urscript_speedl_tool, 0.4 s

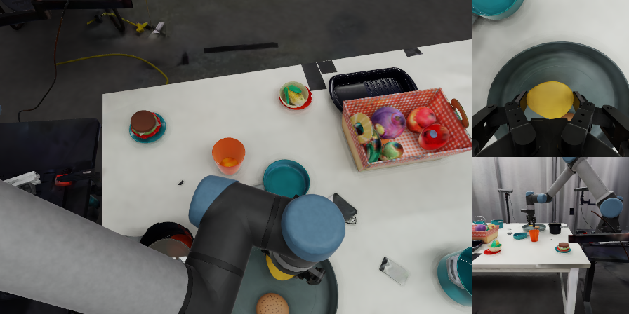R 95 649 89, 0 100 -1, 81 -1 -58, 66. Camera 708, 0 89 45, 100 0 0

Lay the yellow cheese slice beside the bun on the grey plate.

speedl(in_tool([0.000, -0.001, 0.043, 0.00, 0.00, 0.00]), a=5)
rq_move(178)
